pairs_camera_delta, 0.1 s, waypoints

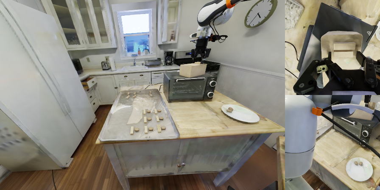R 444 -260 704, 7 89 46, 37 40 -84, 65. Camera 428, -7 -88 -47

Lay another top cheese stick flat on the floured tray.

position x=+1 y=+2 z=+1 rotation rx=+0.4 ry=+0.0 rz=+0.1 grip=+1
